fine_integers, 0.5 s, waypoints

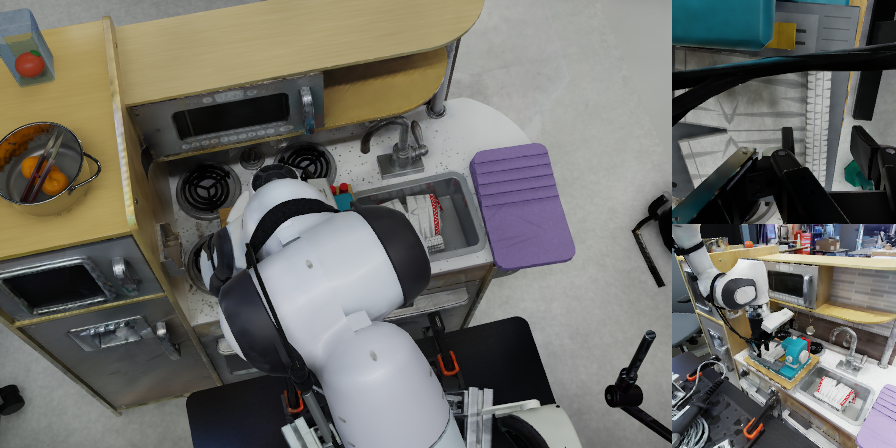R 526 116 106, 0 0 -100, -99 -14 0, 43. Camera -21 131 1462, 41 -8 -91, -19 -98 0
52622,11554,10630,23681,-20628,22,4257

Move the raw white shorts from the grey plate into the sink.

52685,11671,9674,23634,-20631,59,4215
